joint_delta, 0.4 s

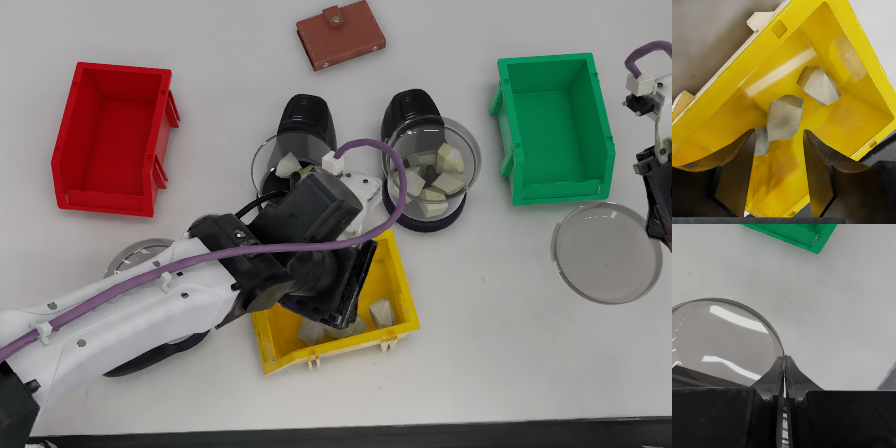R joints -5 75 66 -60 -12 -28, 266 -311 167, 39 16 -91, 41 -91 1, 3. L joints -49 96 58 -24 7 -25, 216 13 58, 21 -41 -89, -46 -84 28, 41. Camera -1 13 868, 36 0 -93, -1 -100 0

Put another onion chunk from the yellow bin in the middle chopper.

R500500500500500500497 L493516518495499499499
